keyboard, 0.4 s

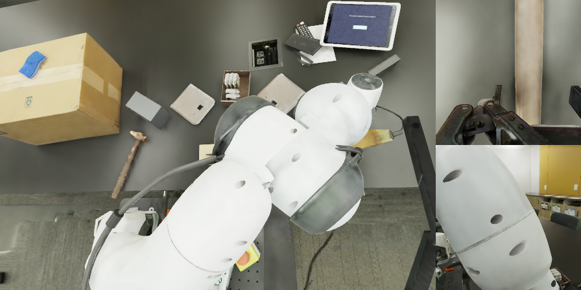R 280 925 250, 4 98 -21, -98 0 -22, 76. Camera 954, -19 94 28, 98 20 0

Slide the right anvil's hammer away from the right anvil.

> x1
